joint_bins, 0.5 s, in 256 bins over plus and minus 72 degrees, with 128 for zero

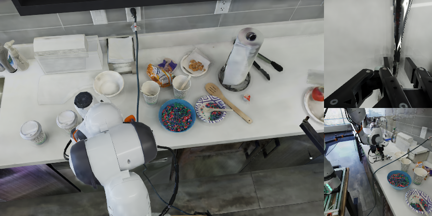R joints 7 18 13 -136 -24 161 42, 500 205 19, 16 0 -99, 1 100 0, 29. Camera -56 -68 1268, 46 -1 -89, 0 -100 1

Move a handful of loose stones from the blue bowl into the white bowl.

125 122 132 127 133 123 128 85
